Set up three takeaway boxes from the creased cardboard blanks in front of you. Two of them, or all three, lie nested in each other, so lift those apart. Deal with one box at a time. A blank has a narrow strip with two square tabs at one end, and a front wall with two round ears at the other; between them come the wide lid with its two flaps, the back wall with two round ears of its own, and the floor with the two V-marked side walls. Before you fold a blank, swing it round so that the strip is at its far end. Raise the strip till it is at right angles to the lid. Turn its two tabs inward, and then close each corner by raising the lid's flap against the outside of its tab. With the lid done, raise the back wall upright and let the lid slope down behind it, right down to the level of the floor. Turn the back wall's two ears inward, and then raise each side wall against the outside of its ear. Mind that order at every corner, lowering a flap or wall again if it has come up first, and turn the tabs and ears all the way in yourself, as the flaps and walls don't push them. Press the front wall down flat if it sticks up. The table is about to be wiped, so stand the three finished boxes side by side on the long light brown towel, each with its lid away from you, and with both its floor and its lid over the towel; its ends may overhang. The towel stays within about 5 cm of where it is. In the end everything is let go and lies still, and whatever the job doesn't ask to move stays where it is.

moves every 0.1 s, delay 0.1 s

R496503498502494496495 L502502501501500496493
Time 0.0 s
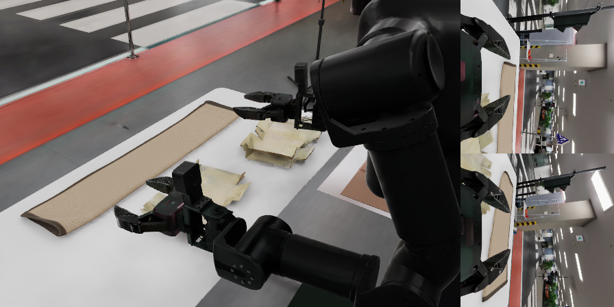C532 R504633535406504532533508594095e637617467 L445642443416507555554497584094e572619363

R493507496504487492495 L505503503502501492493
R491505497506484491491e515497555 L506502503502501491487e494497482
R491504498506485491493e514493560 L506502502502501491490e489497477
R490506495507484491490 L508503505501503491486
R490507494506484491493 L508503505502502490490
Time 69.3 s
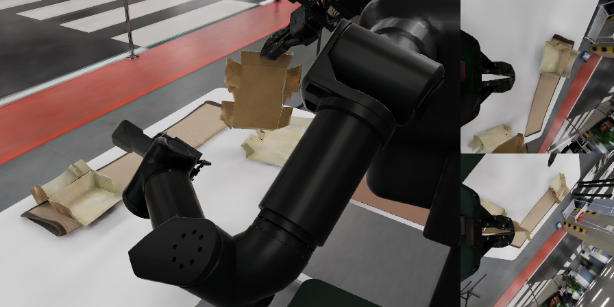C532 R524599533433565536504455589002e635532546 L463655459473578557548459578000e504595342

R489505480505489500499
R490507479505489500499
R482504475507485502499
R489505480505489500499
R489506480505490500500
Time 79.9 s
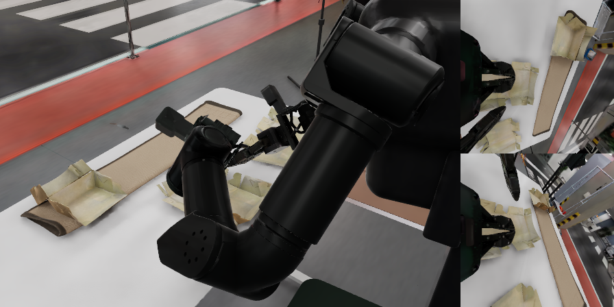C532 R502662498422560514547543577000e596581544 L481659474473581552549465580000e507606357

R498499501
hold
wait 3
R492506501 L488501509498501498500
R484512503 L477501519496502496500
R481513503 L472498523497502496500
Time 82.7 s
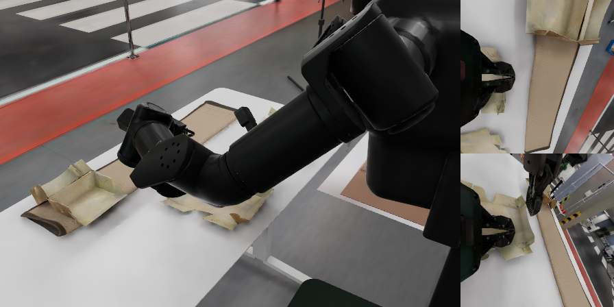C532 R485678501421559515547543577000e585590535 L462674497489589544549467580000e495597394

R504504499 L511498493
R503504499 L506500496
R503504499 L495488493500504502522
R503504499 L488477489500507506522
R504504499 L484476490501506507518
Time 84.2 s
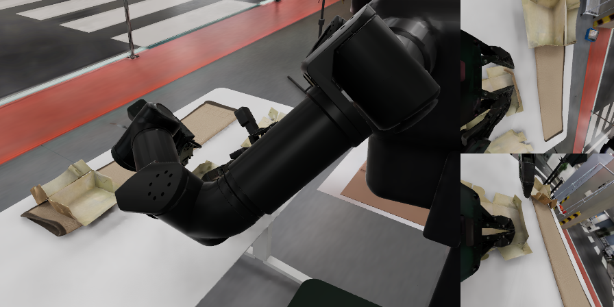C532 R485678501421559515547543577000e585590535 L464664483483585551571475566049e493596373

R503504499 L504500492500503502500
R503504499 L503501494
R503504499 L502501496
R503504499 L501501498
R503504500 L501501499
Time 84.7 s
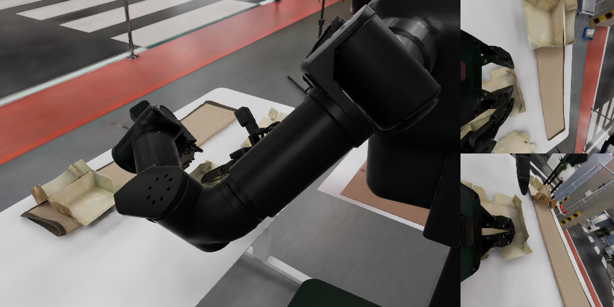C532 R485678501421559515547543577000e585590535 L465664480483584551573476564049e493596370

R503504500
R503504499 L501501499
R503504499
R503504499
R503504499
R503504500
R503504500
R503504499
R503504499
R503504499
R503504500 L501514499
R503504500 L501529498500499500500
R503504499 L503526498
R503504499 L506513501
R503504499 L508502508
R503504500 L512501510
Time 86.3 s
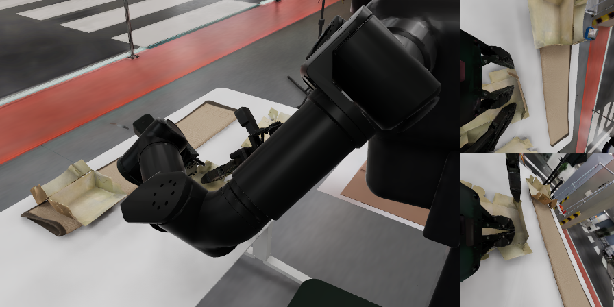C532 R485678501421559515547543577000e585590535 L466672480482584551573477564049e495599370

R503504500 L515500512501497500486
R503504499 L515499511501494500486
R503504499 L514500510501493499486
R503504499 L510500509501493499492
R503504500 L502496500504493497515
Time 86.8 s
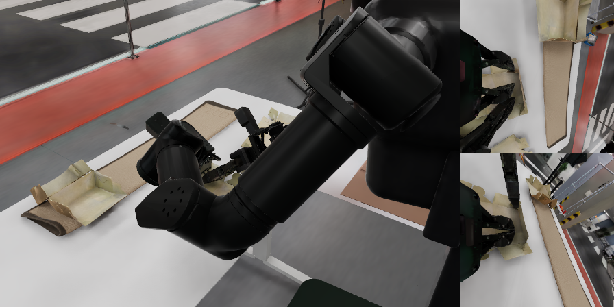C532 R485678501421559515547543577000e585590535 L471673484477584549566477571034e499603371

R503504500 L498492493507493494517
R503504499 L490495488507492494533
R503504499 L489498489507491495525
R503504499 L489499490506491495537
R503504500 L489500490506491495526
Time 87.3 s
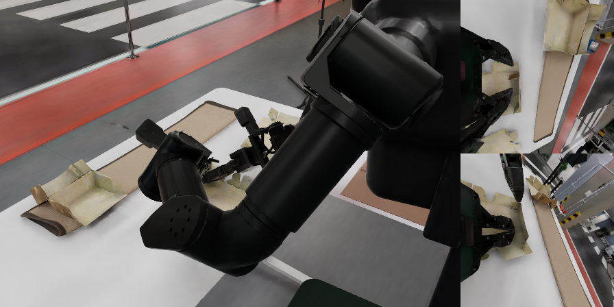C532 R485678501421559515547543577000e585590535 L469670481478580555555463575067e502604365

R503504500 L492513496504493497521
R503504499 L496528500501494499510
R503504499 L503523502500497499500e512512507
R503504499 L506511503e508508505
R503504500 L505499504501499500482
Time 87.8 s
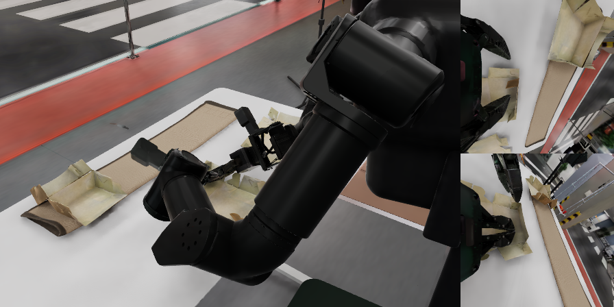C532 R485678501421559515547543577000e585590535 L467678480476579557547458578093e506607364

R503504500 L506495505500499500482
R503504499 L507492505494500503472
R503504499 L505490504489500507480
R503504499 L507489510487501509472
R503504500 L507493511485501510479
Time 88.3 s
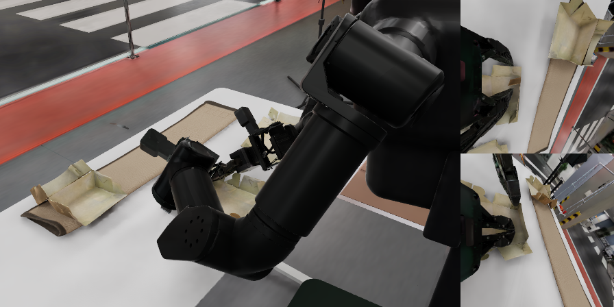C532 R485678501421559515547543577000e585590535 L469676479469583546548471583063e507609368

R503504500 L508493513485502509470
R503504499 L507494511485501509478
R503504499 L501495506487501509471
R503504499 L500497502489503508480
R503504500 L496498497489503507472
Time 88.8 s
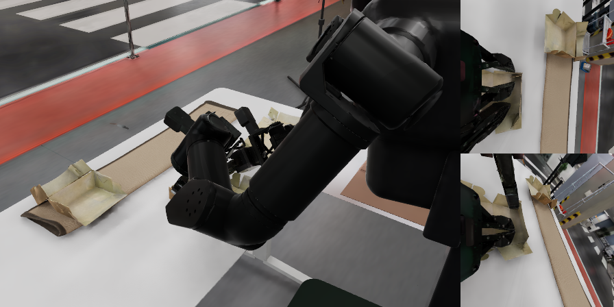C532 R485678501421559515547543577000e585589536 L471674482456587524551502586024e506609383

R503504500 L496497498489503507480
R504489500500497498514 L497497500494502504489
R504474501500494498514 L499498502
R501462503500493501512
R497462515504491501528
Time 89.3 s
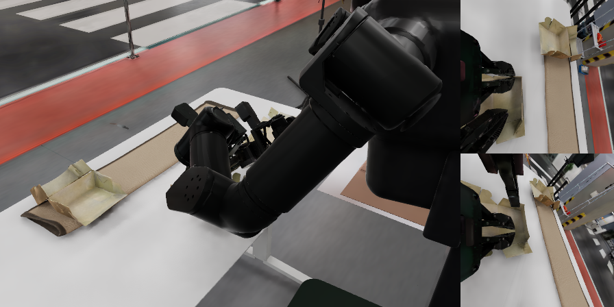C532 R488672501422562509543542580012e588583540 L470673481451586516554515583001e505608389

R500469525508488498524
R497476524508492499518
R490485526508490500519
R489496528510485499515
R487502532509491500512 Le495496500
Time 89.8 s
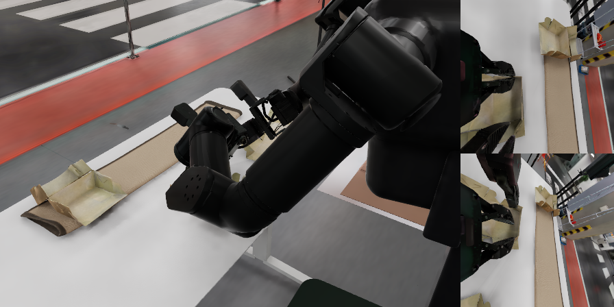C532 R488666511424565500525529592045e592571547 L470673481451586516554516583001e505608389

R488507520505495501506 Le494495499
R493512504502497500500 L498500499
R496514502
R497509497
R497504496
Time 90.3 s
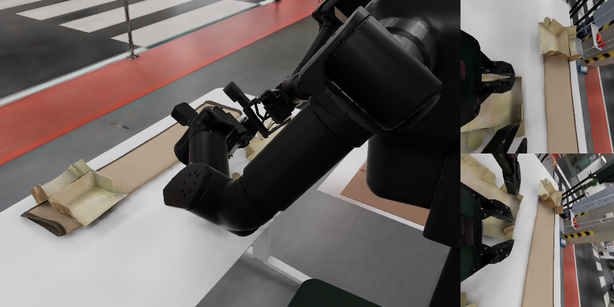C532 R486672516425566501522524595050e590570547 L470673481451586516554516583002e504607389

R495499490
R495498486
R496497481500502502485
R498496480500505502485
R497496480499506501485 Le494495500
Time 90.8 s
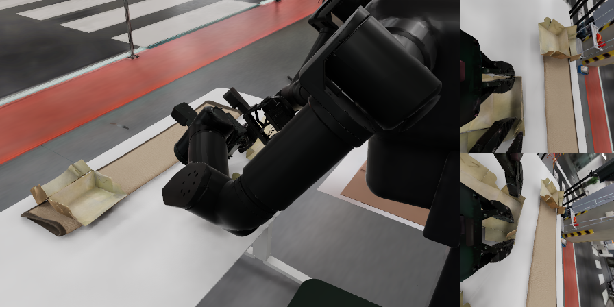C532 R486674510425566505526523594040e588573545 L470673481451586516554516583002e503606389

R495496483499506501492 Le494495500
R497491496495507503515
R502488506491507505518
R502490516492508505534
R500493517492509504525
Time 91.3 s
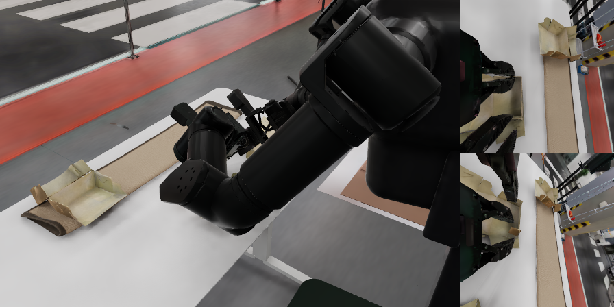C532 R487672509424564508536531588050e588577544 L470673481451586516554516583002e502606389

R498493515492508505536
R498492517493508505526
R497509511496507503520
R494521505499506502510
R495518498500503501500 Le495495500
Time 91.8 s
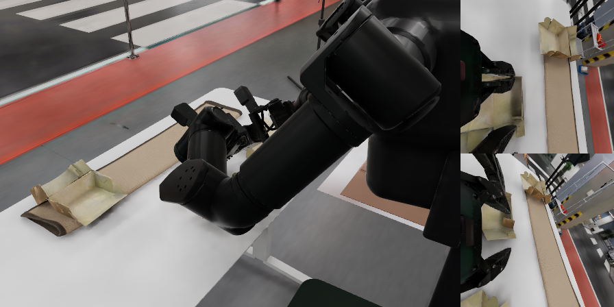C532 R487674516422561513546542579091e593579544 L470673481451586516554516583002e502605389

R496506496 Le494495500
R495498497
R496495493500500502482
R497492491500500502482
R498490490505500498472
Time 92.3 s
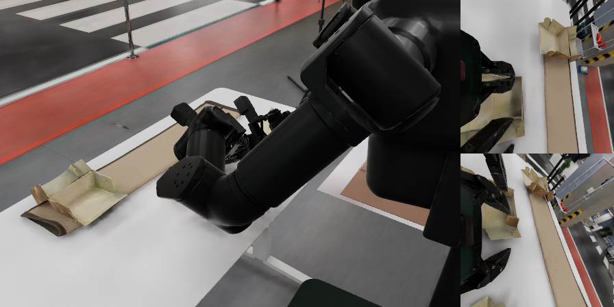C532 R487677514422561514547542578083e589583541 L470673481451586516554516583002e501604388

R499489492512500494480
R494488490515498493472
R492490489515498493480
R491491488515498493470
R492492487514498493478 Le495495500
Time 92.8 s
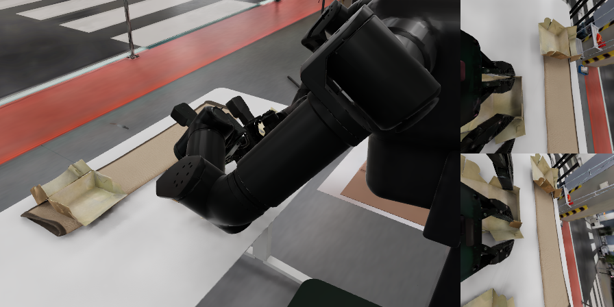C532 R488676510433567531552513585045e581581538 L470673481451586516554516583002e500604388

R492493492510499496486 Le495495500
R494494499507498498480
R498495504508498497483
R499495506509498497473
R497494504508497497480
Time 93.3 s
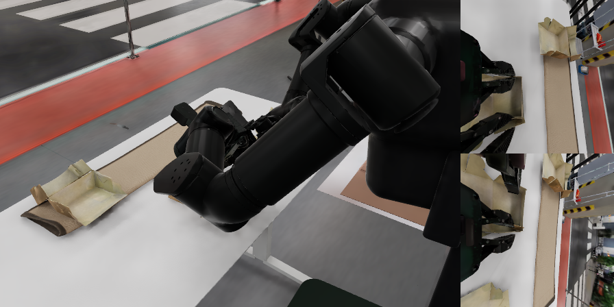C532 R488675510438567540550494587012e573580535 L470673481451586516554516583002e499603388

R497495504505498498489
R496495501
R496496500
R496497500
R496496500
R497496501
R497497501
R498498500
R498498500
R498498500
R499499500
hold
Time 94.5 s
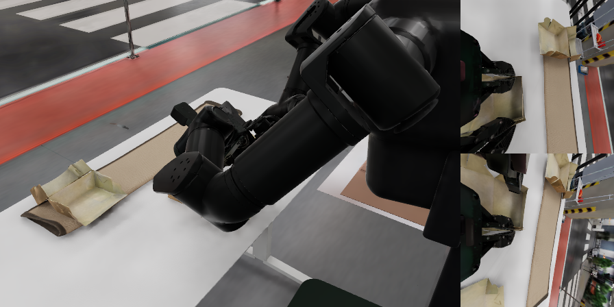C532 R488674510439567542548489587002e571579535 L470673481451586516553515583001e499603388

L501500500500500500527
L501500500500500500527
L501500500500500500522
L500499500500500500509
hold
hold
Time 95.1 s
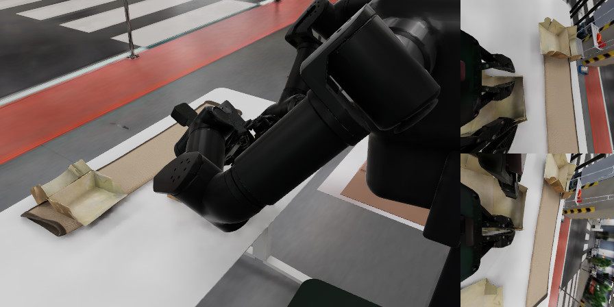C532 R487674511438566542548490587002e571578535 L470673481451586516554516583027e499603388

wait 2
L506486498
L512473496
L509479500
L514485497504500498500
L521484491507499496500
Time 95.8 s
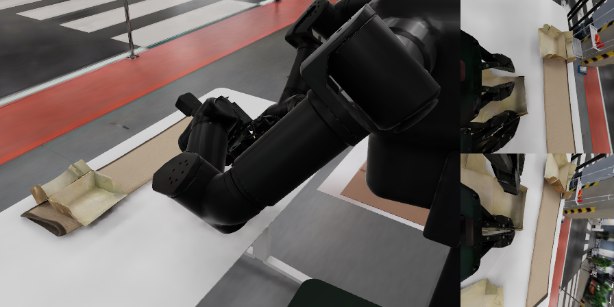C532 R488674510438567542548489587002e571579535 L474666480451586516554515583027e499603385

L530488488512498493489
L533495486515497491489
L523500488509498494491e505502469
L524500488509499493489e506500468
L530497488514499492492
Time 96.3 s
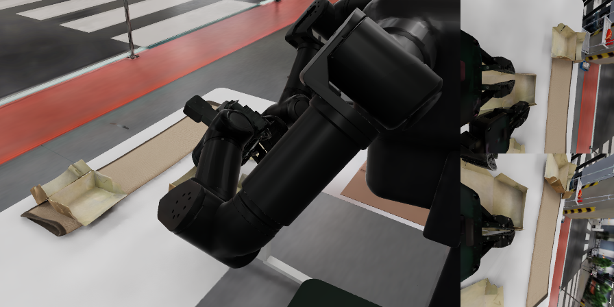C532 R488674510438567542548489587002e571579535 L486662475460586531551493586016e502605370

L522500487510498494494
L526505489506499495500
L530505493508499495500
L535509491507500495500
L536510490506500495500
